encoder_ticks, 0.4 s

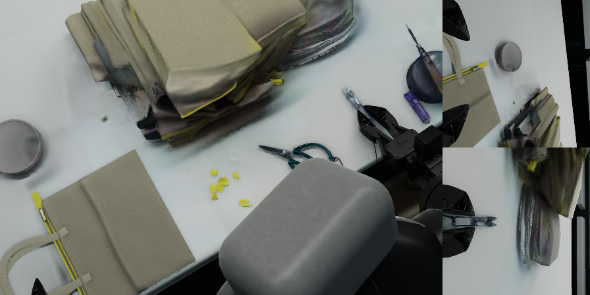R joints 59 -21 -11 -107 -24 -18 7, 225 -376 17, 89 4 -46, 4 -100 0, 16. L joints 33 8 60 -140 1 46 -77, 270 439 213, 75 -33 -58, -39 -92 2, 92. Camera 160 56 1106, 14 -8 -99, -50 -87 0
2716,1808,1921,834,1773,1848,2133,16,2421,2141,2730,454,2064,2572,1169,92

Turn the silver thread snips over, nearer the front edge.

2860,1738,1754,417,1522,2365,1890,11,2421,2141,2730,454,2064,2572,1169,92
